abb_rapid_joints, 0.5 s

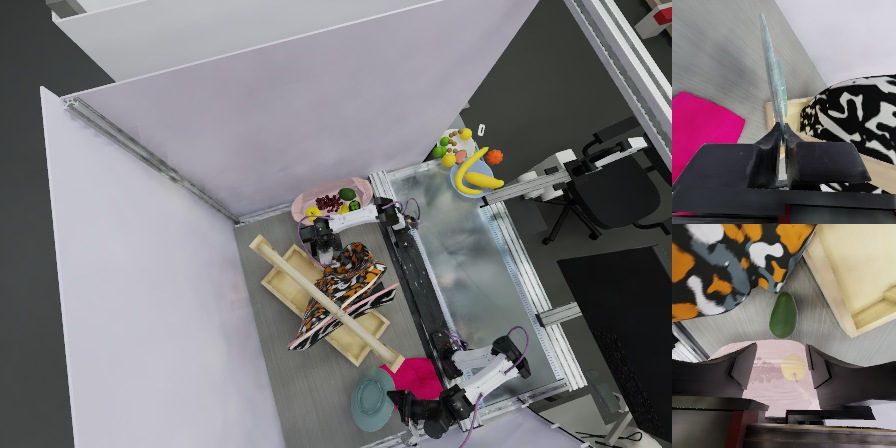R joints -5 111 96 -75 -14 -89, 367 -332 122, 2 24 -97, 99 -10 -1, 79. L joints 17 58 52 -27 21 -40, 312 316 240, 85 -12 -52, 33 -64 69, 3. Camera 389 -95 1432, -7 -22 -97, -95 30 0
T_ROB_R: MoveAbsJ [-5.2,111.4,96.4,-75.1,-13.6,-89.2], vmax, fine, tool0;
T_ROB_R: g_MoveTo 79.2;
T_ROB_L: MoveAbsJ [17.5,57.9,51.5,-27.4,21.2,-40.2], vmax, fine, tool0;
T_ROB_L: g_MoveTo 2.6;

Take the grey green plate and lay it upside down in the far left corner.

T_ROB_R: MoveAbsJ [-4.5,113.0,89.5,-67.7,-11.8,-91.2], vmax, fine, tool0;
T_ROB_R: g_MoveTo 80.1;
T_ROB_L: MoveAbsJ [17.5,88.2,49.0,20.3,16.5,-62.4], vmax, fine, tool0;
T_ROB_L: g_MoveTo 0.0;
